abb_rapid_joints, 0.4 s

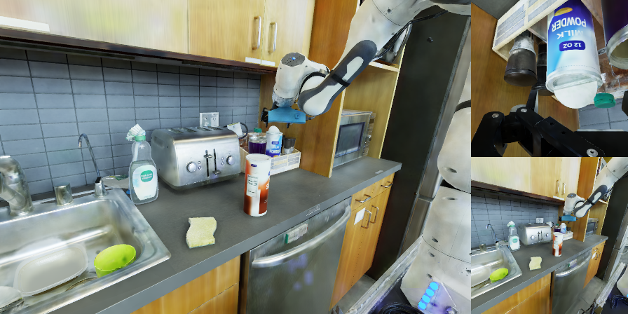R joints -2 2 -9 -126 -62 157 82, 645 -148 351, 53 -46 -71, 66 75 0, 87. Camera -28 616 494, 75 -60 -28, -62 -79 4
MoveAbsJ [-1.9,1.9,-9.0,-125.9,-62.5,156.5,82.0], vmax, fine, tool0;
g_MoveTo 86.6;

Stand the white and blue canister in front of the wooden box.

MoveAbsJ [-2.4,7.4,-10.2,-122.1,-64.2,158.8,83.6], vmax, fine, tool0;
g_MoveTo 86.3;
